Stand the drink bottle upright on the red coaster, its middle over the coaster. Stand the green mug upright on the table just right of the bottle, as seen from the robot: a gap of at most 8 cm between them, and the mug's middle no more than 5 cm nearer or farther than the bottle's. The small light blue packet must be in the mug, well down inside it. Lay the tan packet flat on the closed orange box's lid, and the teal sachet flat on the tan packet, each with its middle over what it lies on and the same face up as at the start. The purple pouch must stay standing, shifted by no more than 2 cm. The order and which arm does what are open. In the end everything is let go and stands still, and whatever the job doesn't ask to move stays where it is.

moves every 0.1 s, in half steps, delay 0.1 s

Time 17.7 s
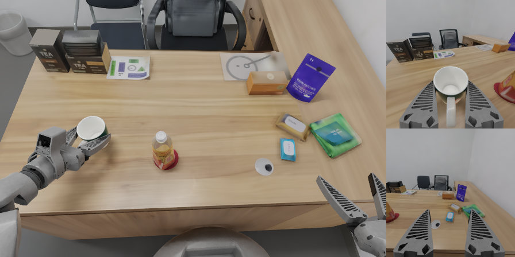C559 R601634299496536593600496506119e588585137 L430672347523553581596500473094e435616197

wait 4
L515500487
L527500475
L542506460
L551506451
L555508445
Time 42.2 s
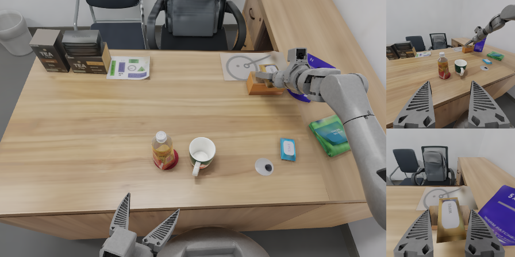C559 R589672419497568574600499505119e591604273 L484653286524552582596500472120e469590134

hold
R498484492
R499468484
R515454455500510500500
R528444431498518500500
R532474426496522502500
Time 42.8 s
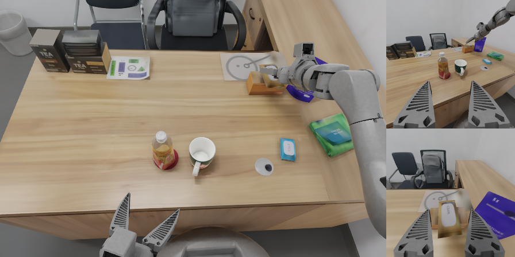C559 R592662414500567575600499501119e592608270 L484653286524552582596500472120e469590134

R538504434496528502500
R529518450498524502500
R527516449498524502500
R545516444498528502500
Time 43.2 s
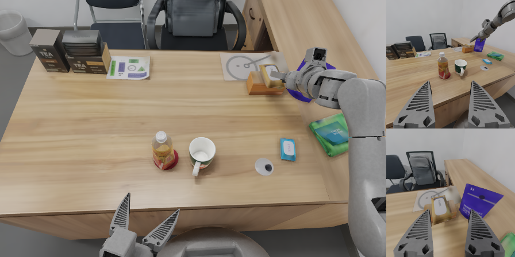C559 R600659403513567573598500483119e586614263 L484653286524552582596500472120e469590134

R533516452496522502500
R535518452496524500500
R545516446498530500500
R535516454500526502500e477510475
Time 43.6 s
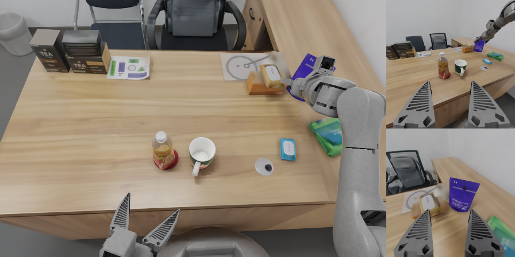C559 R609660394526568569594499465119e578616258 L484653286524552582596500472120e469590134

R535518454500526502500e477508477
R547518448498530502500
R538518456498524502500
R534518458500524502500
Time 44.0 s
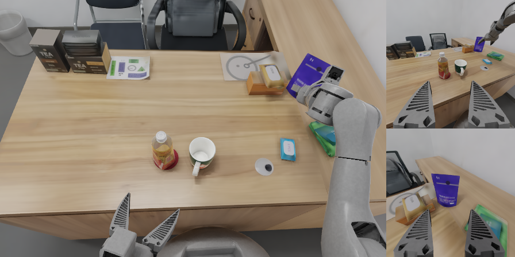C559 R617663385538568562585499448119e573617254 L484653286524552582596500472120e469590134

R549524449500532500500
R538522456498526500500
R534526456498524502500
R547530448498530502500e466486494
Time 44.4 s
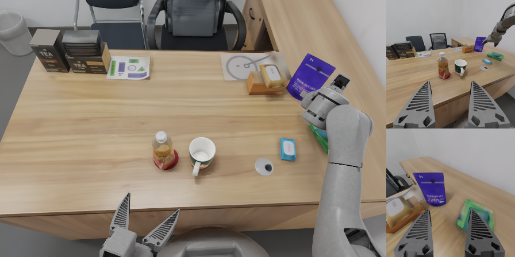C559 R625665377549568555575500434119e568616251 L484653286524552582596500472120e469590134

R539530454498526502500e468484496
R524530459498524504500
R534526458500526502500
R534522462500526500500
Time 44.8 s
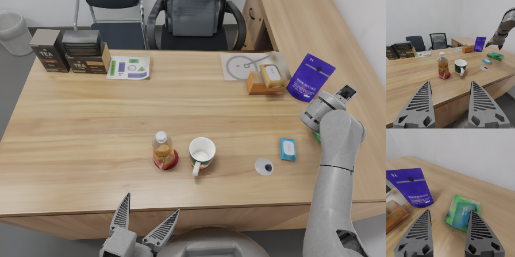C559 R633670368557569544561500421119e563614251 L484653286524552582596500472120e469590134

R519516477498516500500
R515512481498512500500
R521510479500512500500
R519512479500512500500
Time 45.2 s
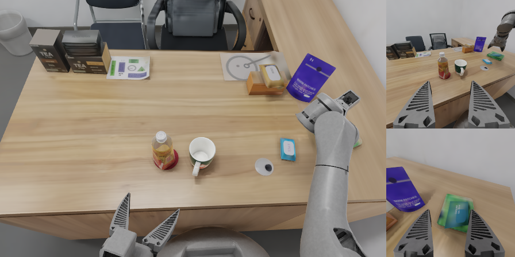C559 R637673364562569537552499415119e562613251 L484653286524552582596500472120e469590134

R517512481500512500500
R511510485500510502500
R509506488500508502500
R509506488500506500500
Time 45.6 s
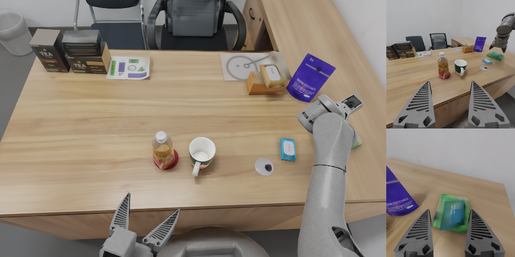C559 R640675361564569533546499411119e561612252 L484653286524552582596500472120e469590134

R509506488500506500500
R511508487498506500500
R509508486498506500500
R506504492
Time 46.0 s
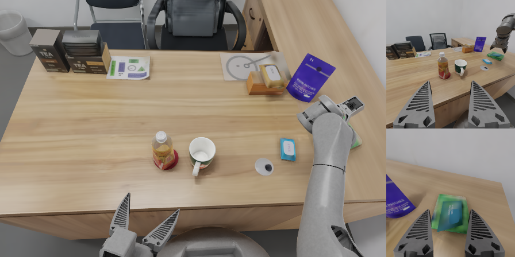C559 R642676359565569531543500410119e560611253 L484653286524552582596500472120e469590134

R504504492
R502504492
R502504494
R502504494
R502502494
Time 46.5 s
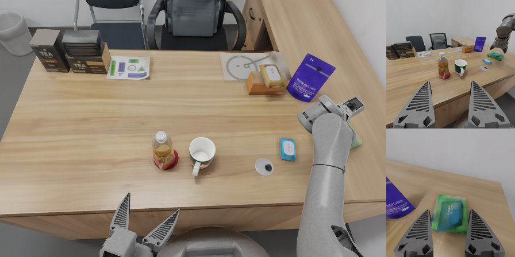C559 R642676359565569531543499410119e561611253 L484653286524552582596500472120e469590134

hold
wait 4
R504506500500502500493
R506512502500502500493
R512524507500502500500
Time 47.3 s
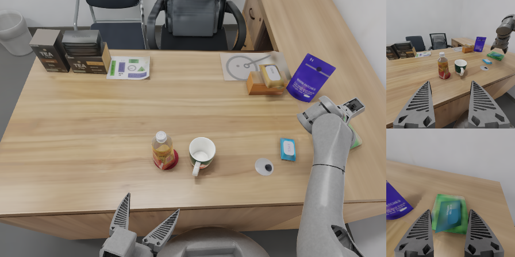C559 R643677358566569529542499409114e561611253 L484653286524552582596500472120e469590134

R516530509500504500500
R512526509
R507520510
R508518508500502502500
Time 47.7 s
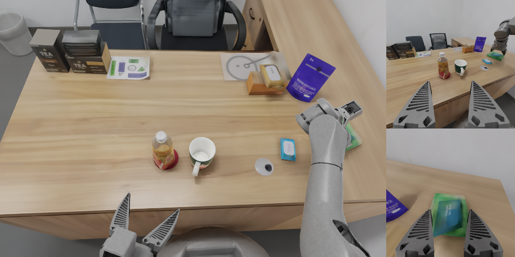C559 R646683359567569528539499408112e563611255 L484653286524552582596500472120e469590134

R506516506
R504510506
R504512504500502500500
R504512506
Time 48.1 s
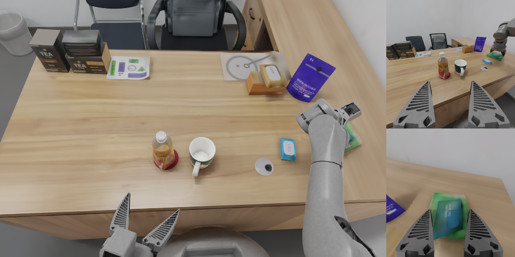C559 R647685359567570526538498408112e564610257 L484653286524552582596500472120e469590134

R504510506
R506510504
R502508504
R500504504
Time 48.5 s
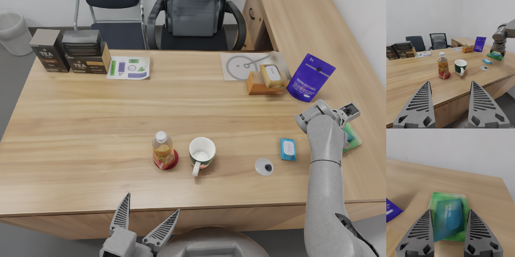C559 R648687360567570526537498407112e566610258 L484653286524552582596500472120e469590134

R498502504
R498502504
R498502504
hold
hold
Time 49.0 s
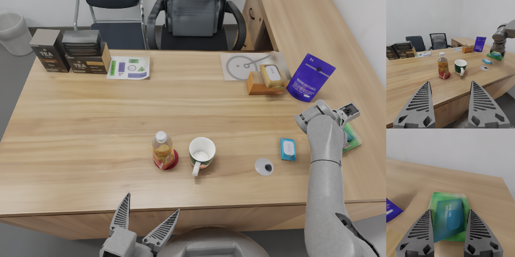C559 R648687360567570526538498407112e566610258 L484653286524552582596500472120e469590134

hold
R500502500500502500460
R500500500500502500460
R500502498500500500468
R500502498500500500481
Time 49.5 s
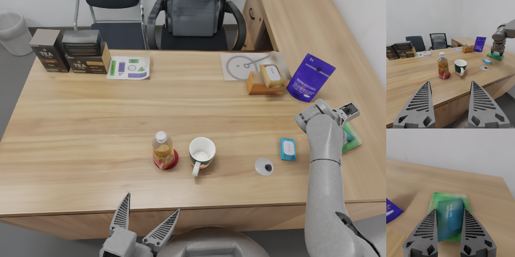C559 R648687361567570526537499407080e566610259 L484653286524552582596500472120e469590134

R500502498500500500481
R498504498500500500482
R498504498
R498488498
R498472500
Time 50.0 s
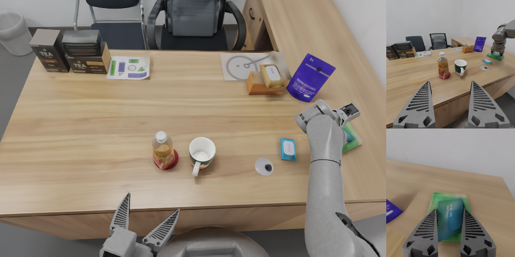C559 R648687360567570526537499407079e565610258 L484653286524552582596500472120e469590134

R498442500
R498418502
R500440504
R498476504
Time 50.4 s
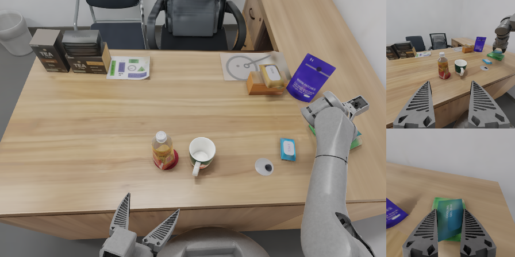C559 R648677360567570526537499407078e563608258 L484653286524552582596500472120e469590134

R500494502
R504494502
R504494500
hold
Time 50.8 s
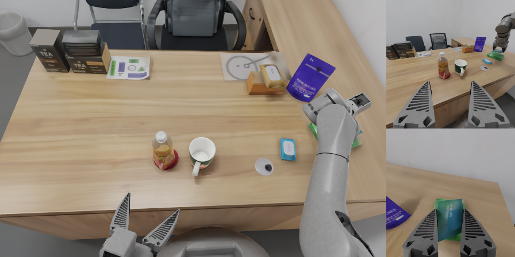C559 R648675360567570526537499407078e562607258 L484653286524552582596500472120e469590134

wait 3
R486494507500494500490
R471490514500486500490
R449486525500476500490
R436488527498472502490
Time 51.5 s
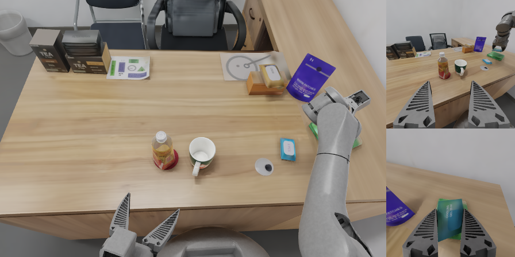C559 R644672362565569530543499410078e561608257 L484653286524552582596500472120e469590134

R443490523498474502490
R443490523500474500490
R436488527500470500490
R443490523500474500490
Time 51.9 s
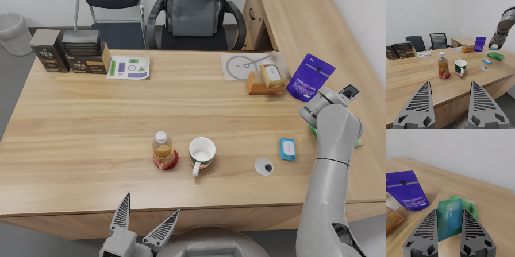C559 R633669368558570542559499419078e560610253 L484653286524552582596500472120e469590134

R445488525500474500490
R436486531500470502490
R443488525498474500490
R446490529498472500490
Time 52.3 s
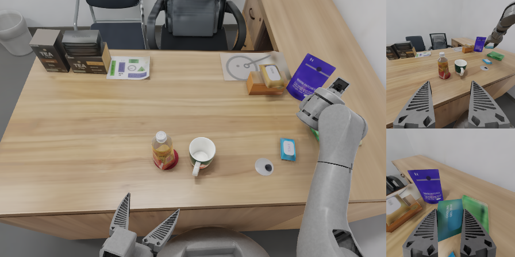C559 R621665374549570552573499432078e560612251 L484653286524552582596500472120e469590134

R440488539500468500490
R452488533500474500490
R454488540500474500490
R447486551502468500490e545512520
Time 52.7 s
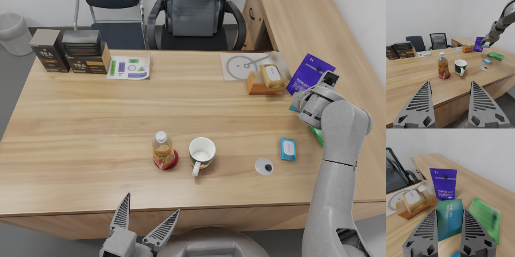C559 R611663380539570560584499447078e564614252 L484653286524552582596500472120e469590134

R456490544502474500490e545512518
R470494544500476498490
R461494558498470498490
R467492552500474500490
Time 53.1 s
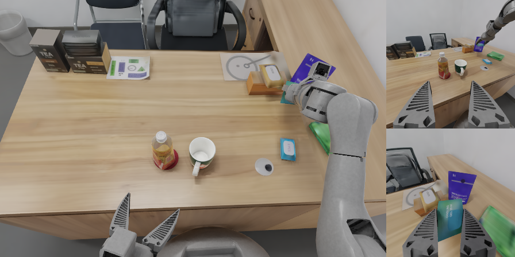C559 R602662390526570566593499464078e572615256 L484653286524552582596500472120e469590134

R473494555500474500490
R469498562500470500490e566486544
R477498559500474498490e562482541
R489496561502476498490
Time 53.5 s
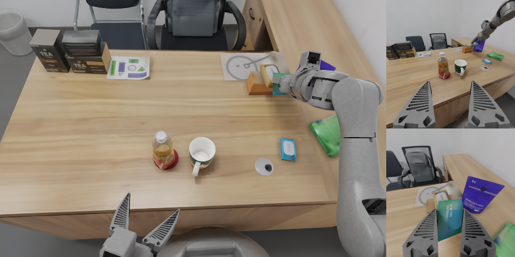C559 R595662401512571570599500483078e582612264 L484653286524552582596500472120e469590134

R483496561502476500490
R489494555502480500490
R492494542502486498490
R494504530500490498490
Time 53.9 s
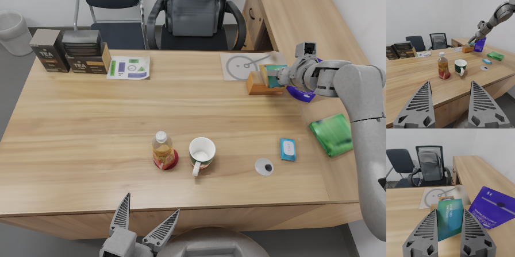C559 R591662411501570571600499499078e590607271 L484653286524552582596500472120e469590134

R495514524500494500490
R497514520502496500490
R495512516
R495510512500496500490
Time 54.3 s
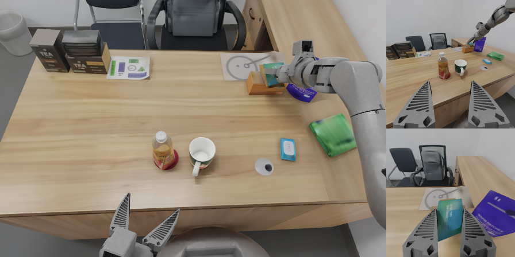C559 R590664415499570571600499503078e592603274 L484653286524552582596500472120e469590134

R495508510
R497506512
R495508510502496500490
R491508510
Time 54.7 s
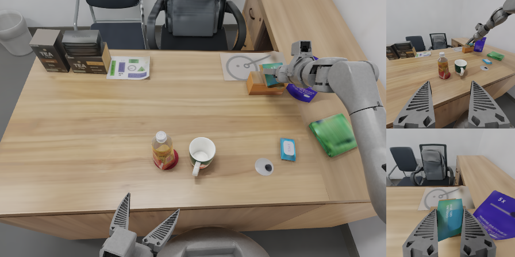C559 R590666417497571571600500504078e592602276 L484653286524552582596500472120e469590134

R498508508
R498504506
R494500504
R494500502
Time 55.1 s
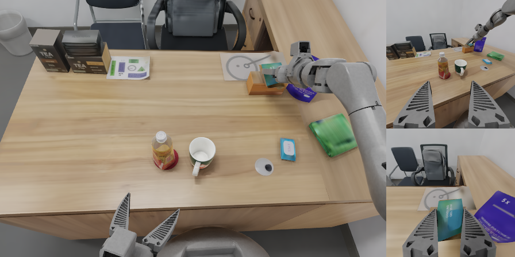C559 R590667418497570571600500505078e592601276 L484653286524552582596500472120e469590134

R494500502
R494500502
hold
hold
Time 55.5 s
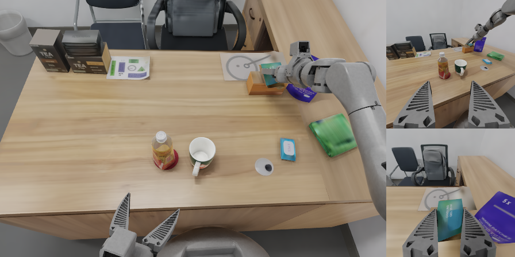C559 R589667418497570571600499505078e592601276 L484653286524552582596500472120e469590134

hold
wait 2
R500500500500500500540
R500500500500500500540
R500500500500500500531
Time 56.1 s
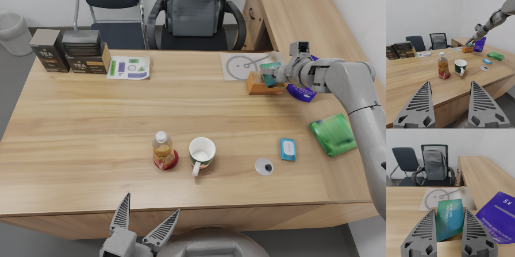C559 R589667419496570571600499505100e592601276 L484653286524552582596500472120e469590134

R500500500500500500508
hold
hold
hold
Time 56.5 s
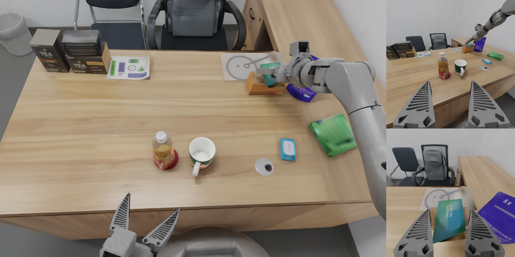C559 R589667419496570571600499505119e592601276 L484653286524552582596500472120e469590134

hold
R501484490
R501466482
R511460445492502500500
R517458413484504499500
R517490409480506501500
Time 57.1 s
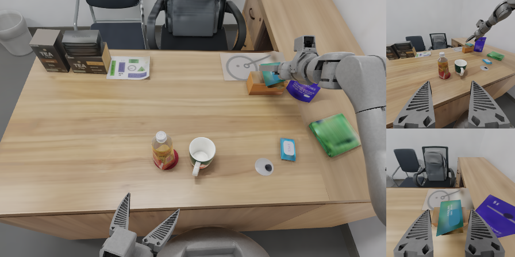C559 R590658412497572570600499505119e593603274 L484653286524552582596500472120e469590134

R510524418478506501500
R510538420476504501500
R511526445484504501500
R533526442482506497500
